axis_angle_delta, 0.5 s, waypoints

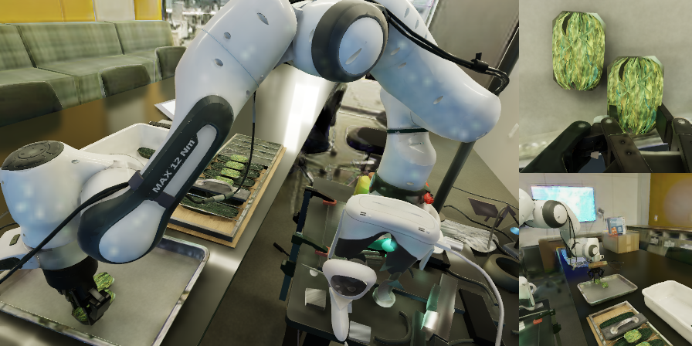R 500 501 44, 1 -3 -100, -100 10 -2, 39. Camera 123 716 586, 28 -82 -50, -92 -38 12

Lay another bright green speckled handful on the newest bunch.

position: 0.0 -5.6 6.2; rotation: 0.01 0.02 -1.00 9.6; gripper: 0.0
